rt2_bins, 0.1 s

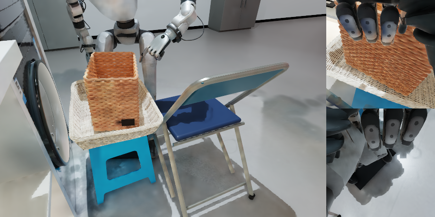R -190 -142 167, -44 74 -51, -42 33 85, 90, tips -35 -58 129, -40 -171 116, -7 -90 78, 6 -95 73, 20 -99 74. L 81 197 325, -47 -29 -83, 76 -62 -21, 89, tips -15 48 139, -25 162 135, 3 91 84, 15 95 78, 26 99 74. Camera 894 293 615, -83 -6 -56, -7 100 0

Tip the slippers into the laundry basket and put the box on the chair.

0 128 128 128 128 128 128 0 128 128 128 128 128 128 128 128 128 128 128 128 128 128 128 135 125 136 141 113 102 0 128 128 128 128 128 128 128 128 128 128 128 128 128 128 128
